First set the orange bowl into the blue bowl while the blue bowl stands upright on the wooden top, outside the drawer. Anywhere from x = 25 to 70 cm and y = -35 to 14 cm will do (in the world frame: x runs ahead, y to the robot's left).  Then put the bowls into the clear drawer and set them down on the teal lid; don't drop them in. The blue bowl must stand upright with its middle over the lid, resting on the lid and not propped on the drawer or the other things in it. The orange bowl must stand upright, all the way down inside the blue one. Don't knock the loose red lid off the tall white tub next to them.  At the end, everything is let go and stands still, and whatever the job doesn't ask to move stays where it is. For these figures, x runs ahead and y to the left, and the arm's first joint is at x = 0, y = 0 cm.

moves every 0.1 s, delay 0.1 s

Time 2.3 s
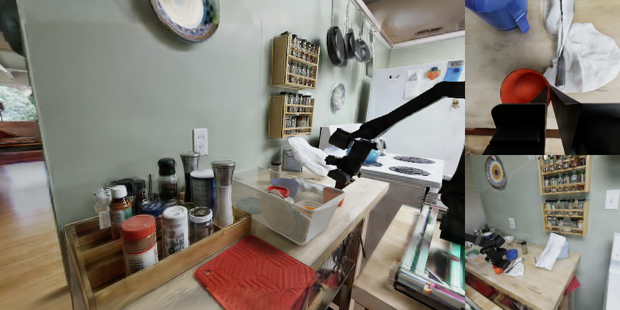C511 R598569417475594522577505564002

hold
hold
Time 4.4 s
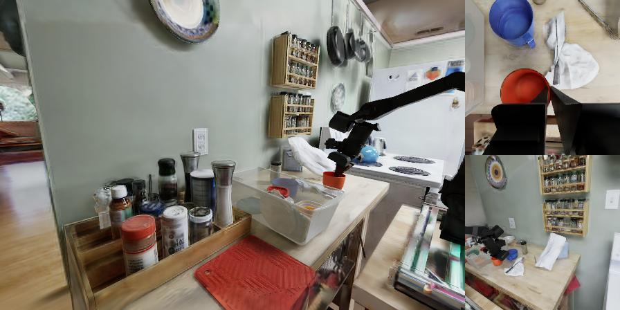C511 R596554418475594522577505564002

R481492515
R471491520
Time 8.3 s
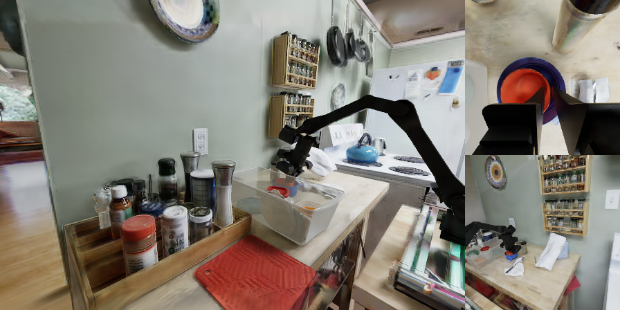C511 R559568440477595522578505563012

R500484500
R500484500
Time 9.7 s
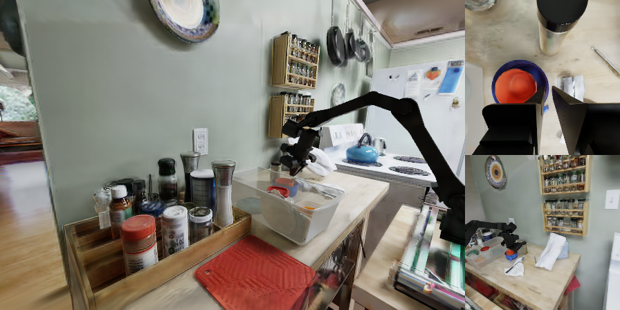C511 R564563443481595525579500561012

R500510500
R500509500
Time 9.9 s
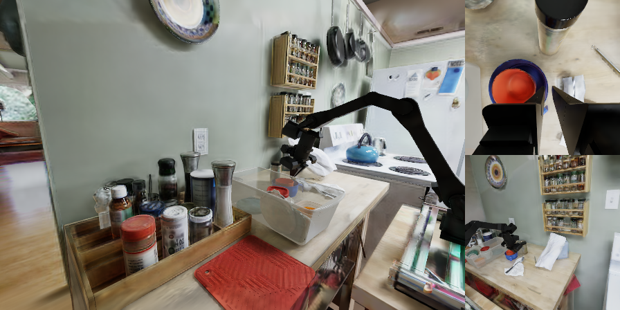C511 R564564443480595525579500561012

R500509500
R500507500
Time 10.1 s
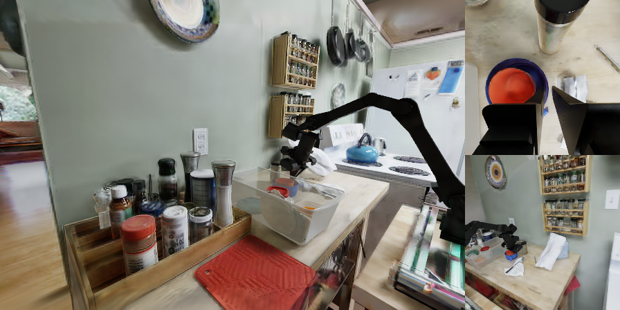C511 R564566443480595525579500561012

R500506500
R500505500
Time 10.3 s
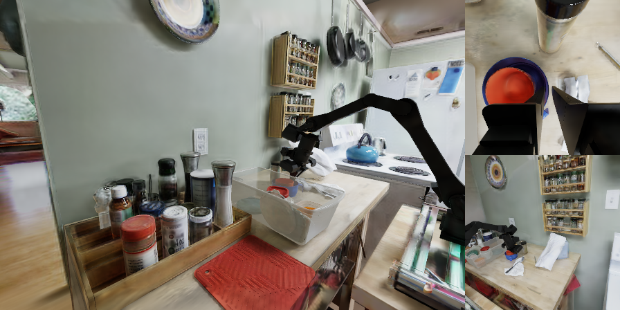C511 R564567443480595525579500561012

R500506500
R500504500500500500489
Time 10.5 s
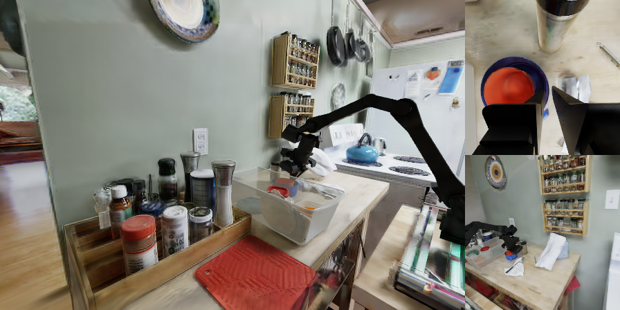C511 R564568443480595525579500561012

R500502500500500500489
hold
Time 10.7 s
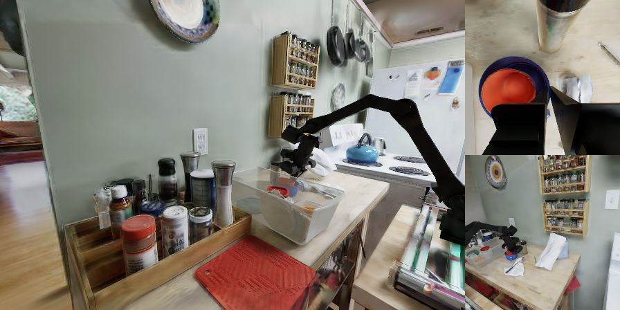C511 R564568443480595525579500561002

hold
hold
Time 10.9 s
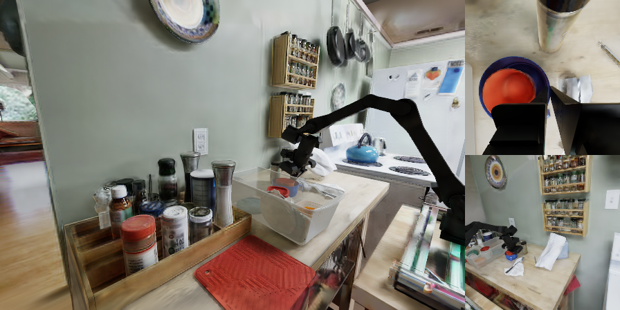C511 R564568443480595525579500561002

R501494499
R500488499
R499485500
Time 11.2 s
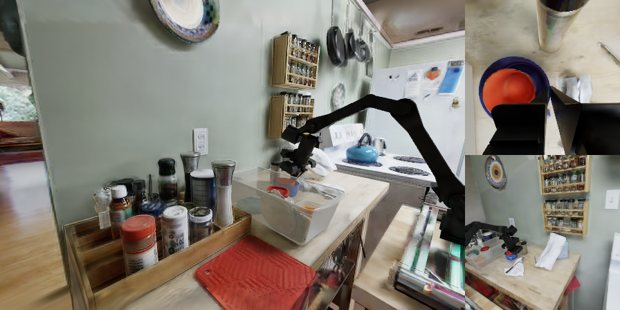C511 R564567443481595524579500561002

R500490501
R500496501
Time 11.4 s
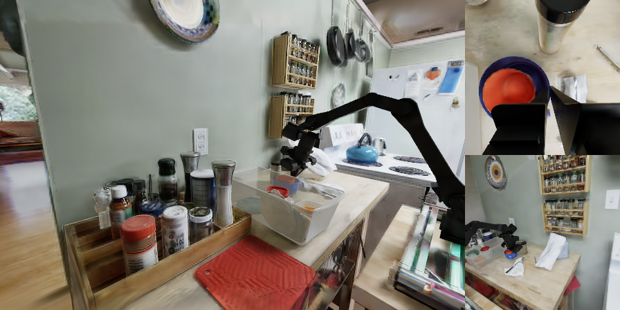C511 R564564443481595525579500561002

hold
hold
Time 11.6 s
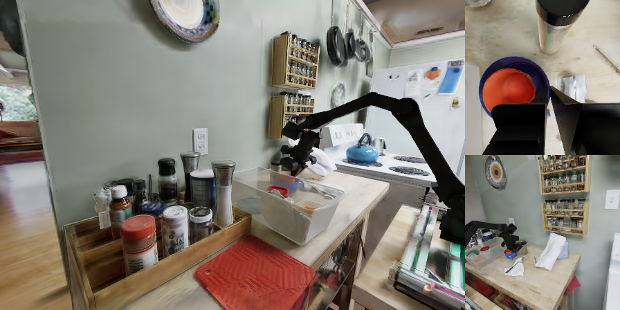C511 R564564443480595525579500561002

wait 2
R498493501
R495475502501500501499
R492452502502499502499
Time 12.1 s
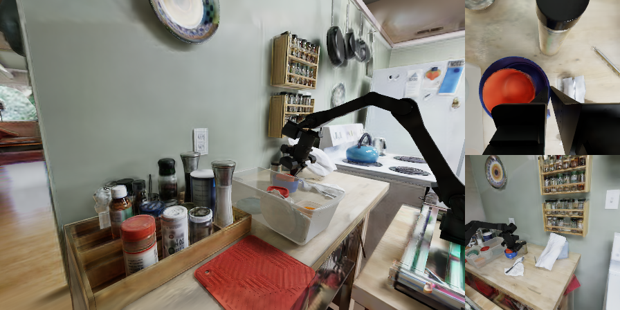C511 R563560444480595525579500561002

R492437499503498502499
R496434495503498502499
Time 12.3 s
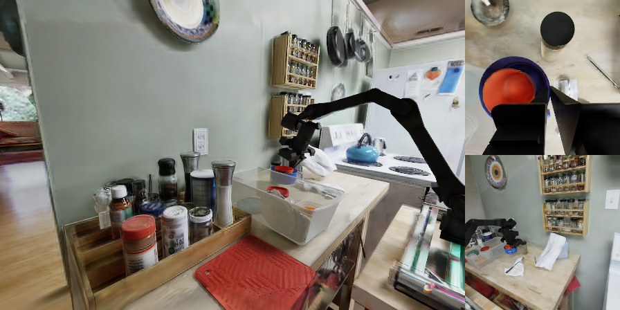C511 R561548444478594527578500562002

R501443492503499502499
R503463493
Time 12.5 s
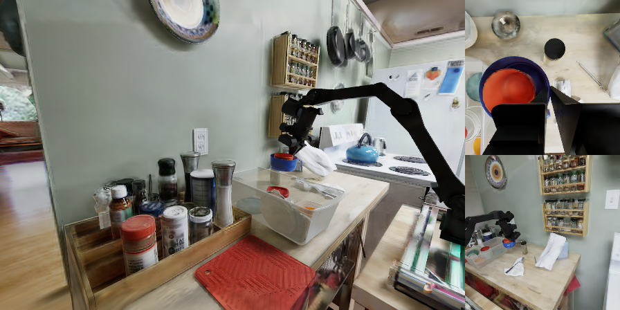C511 R560536443477593528577500563002

R501485497
R500497500
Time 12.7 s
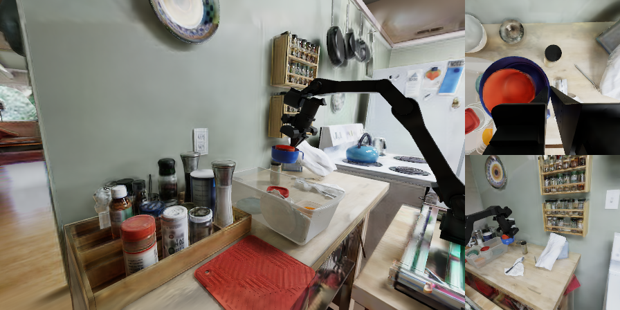C511 R561532442477593529577500563002

hold
hold
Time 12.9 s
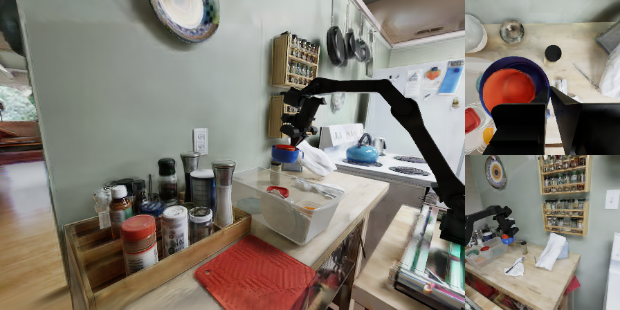C511 R561532442477593529577499563002

hold
R492500495501500501499
R470500481503499502499
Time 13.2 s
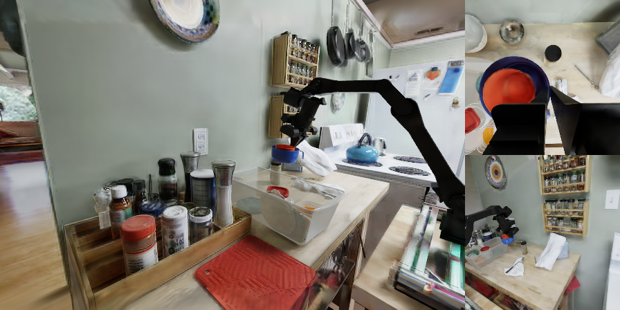C511 R560532442477593529577499563002

R447502463506499503499
R432502445507498505499
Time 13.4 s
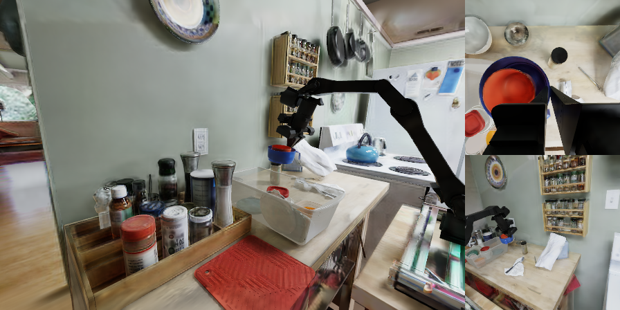C511 R550533435475591533577498564002

R431501436507498507499
R443500440506499507499
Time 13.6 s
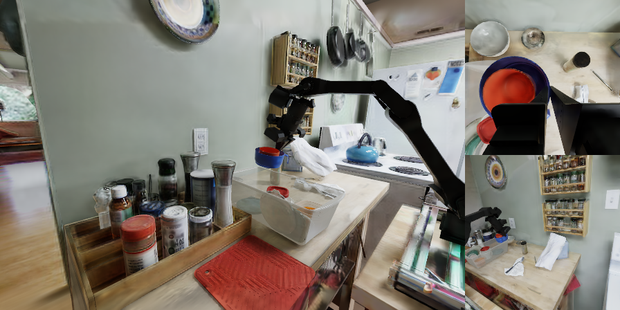C511 R535534423471588537575497566002

R464500457504500505499
R486500483
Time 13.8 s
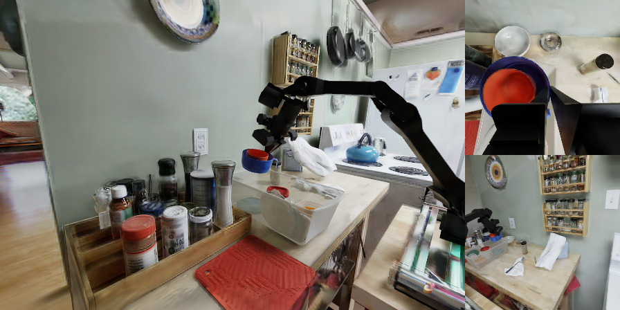C511 R527534412467586540575498566002

R498500498
R501499502
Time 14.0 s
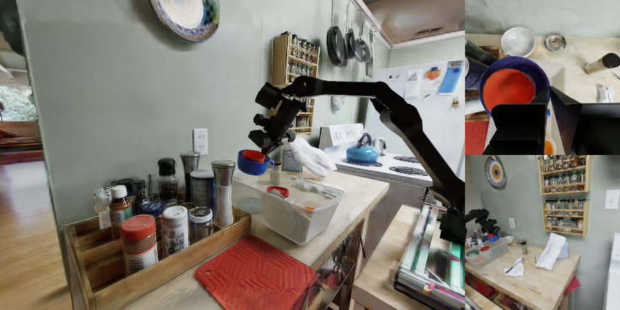C511 R526534412467585541576498565002

hold
hold
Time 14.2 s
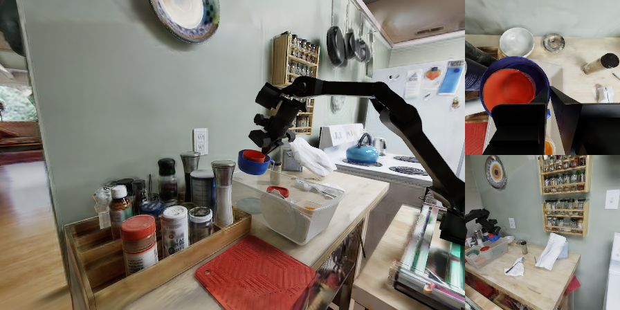C511 R526534412467585541576498565002

hold
R500506501499500499499
R500512501498499498499
R501515502497500497499
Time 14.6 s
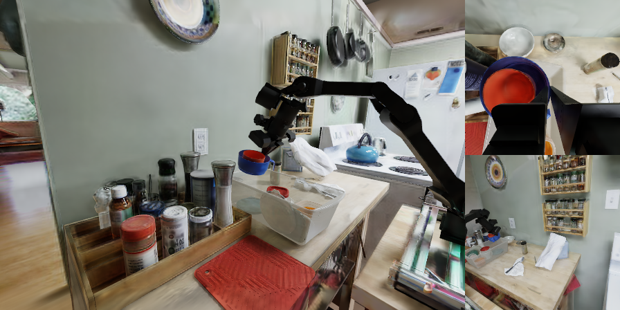C511 R526536412468586540576498565002

R500517501497500497499
R500516501497500498499
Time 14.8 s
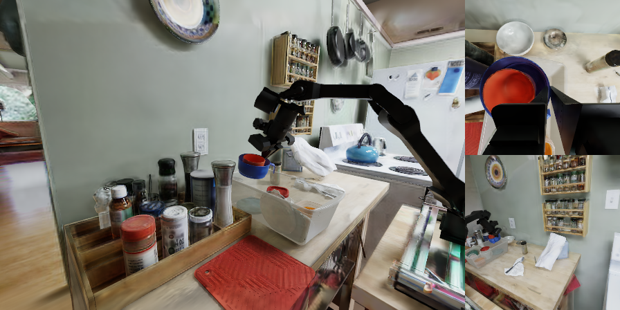C511 R527539413470587538575497566002

R500516501497500498499
R500516501497500497499
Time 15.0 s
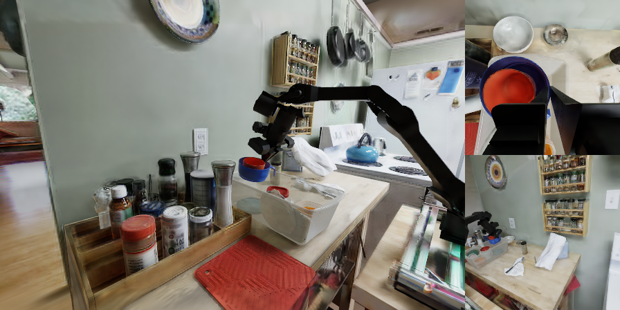C511 R526542413471588536575498566002

R500516501497500497499
R500510500
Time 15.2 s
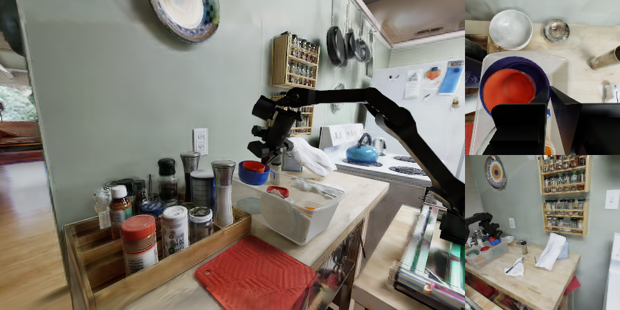C511 R527545413473590535575498566002

R500510500498500498499
R500513501498500497499
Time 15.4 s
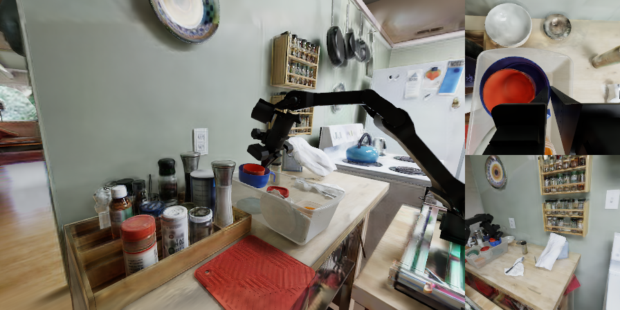C511 R527546413473590534575498566002

R500516501498501497499
R500517501498501497499
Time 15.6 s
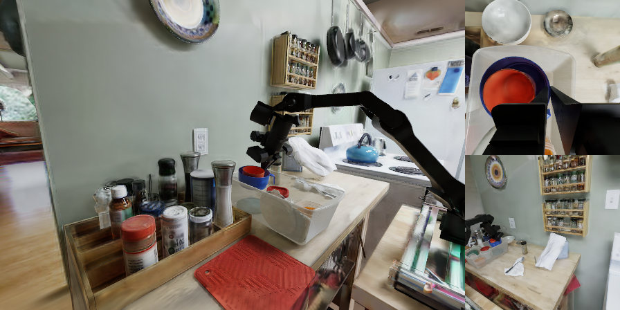C511 R527549413476591532576497565002

R500516500498500497499
R500516501498500497499
